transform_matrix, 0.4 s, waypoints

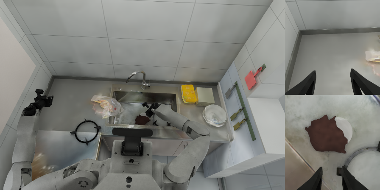R 616 -98 166, 16 27 -95, 74 -67 -7, 29. L 553 678 516, 87 -6 -49, -6 -100 1, 54. Camera -123 -39 1629, 55 0 -84, 3 -100 2
right matrix: 0.658 0.737 0.155 0.616 0.690 -0.673 0.268 -0.098 0.302 -0.069 -0.951 0.166; gripper: 0.029
left matrix: 0.489 -0.061 0.870 0.553 -0.024 -0.998 -0.056 0.678 0.872 0.006 -0.490 0.516; gripper: 0.054

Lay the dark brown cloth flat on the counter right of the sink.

right matrix: 0.546 0.830 0.117 0.652 0.779 -0.554 0.295 -0.089 0.309 -0.070 -0.948 0.093; gripper: 0.060
left matrix: 0.489 -0.061 0.870 0.553 -0.024 -0.998 -0.057 0.678 0.872 0.007 -0.490 0.516; gripper: 0.055
